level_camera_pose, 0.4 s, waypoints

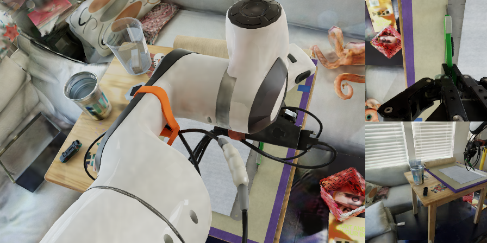R 35 642 379, 3 100 8, -93 0 36, 8. Camera 724, -19 82 54, 97 22 0
R509661345503600508407500536008

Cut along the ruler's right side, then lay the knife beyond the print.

R510660348503600507407500536000
